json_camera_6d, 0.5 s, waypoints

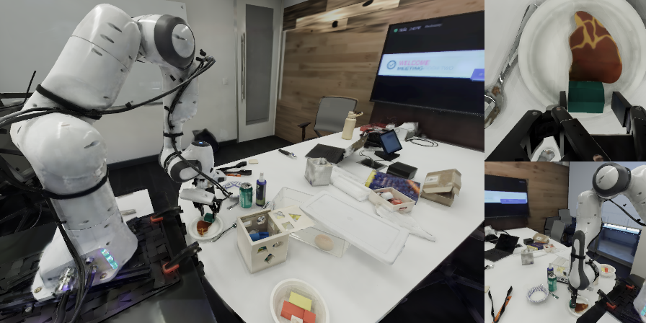R -152 240 876, 1 90 44, -96 -12 27, 54. Camera 649, 0 -90 -44
{"arm": {"position": [-0.152, 0.240, 0.876], "rotation": [-0.296, 0.421, -0.858, -0.955, -0.121, 0.270], "gripper": 0.054}}

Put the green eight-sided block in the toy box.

{"arm": {"position": [-0.149, 0.251, 0.885], "rotation": [-0.297, 0.425, -0.855, -0.955, -0.131, 0.267], "gripper": 0.054}}
